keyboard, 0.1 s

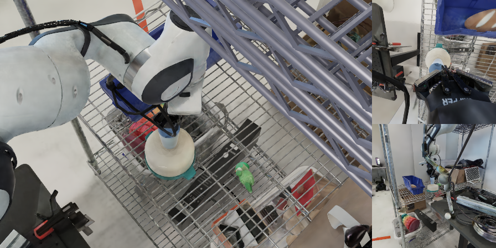R -24 1003 504, -9 99 -8, 66 12 74, 4. Camera 1140, 0 89 45, 100 0 0

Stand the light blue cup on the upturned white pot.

> f2 x4
